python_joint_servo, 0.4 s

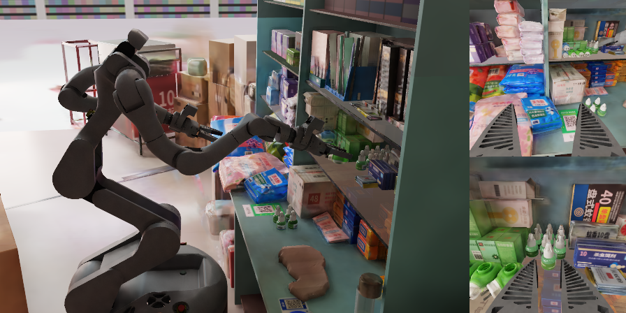R joints -26 -1 -11 -99 9 -54 -7, 797 -102 343, 92 14 -37, 16 -99 0, 45. L joints 128 -3 -9 -163 -4 17 -6, 339 261 303, 92 0 -39, -1 -100 -2, 119. Base. Camera 217 -1794 966, 8 94 -34, 100 -9 0
right.servo_j([-0.456, -0.014, -0.200, -1.732, 0.159, -0.946, -0.114])
right.gripper.move(0.045)
left.servo_j([2.233, -0.049, -0.156, -2.841, -0.076, 0.305, -0.110])
left.gripper.move(0.119)
base.move(0.000, 0.000, 0.000)

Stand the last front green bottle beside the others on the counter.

right.servo_j([-0.362, -0.002, -0.201, -1.524, 0.159, -0.835, -0.099])
right.gripper.move(0.046)
